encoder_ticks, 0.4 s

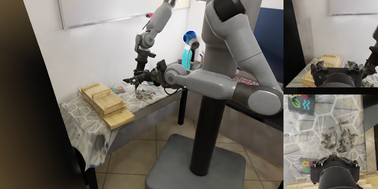R joints 32 77 -105 87 -62 32 -17, 462 33 49, 14 19 -97, -81 59 0, 1. L joints 98 -74 -33 -129 -12 18 2, 410 200 211, 94 -18 -29, -17 -98 3, 89. Camera -87 1044 682, 39 -77 -51, -89 -45 0
2411,2923,857,3042,1347,2410,1857,1,3168,1204,1672,584,1910,2251,2074,89

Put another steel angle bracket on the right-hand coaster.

2416,2919,862,3047,1349,2413,1853,0,3168,1204,1672,584,1910,2251,2074,89
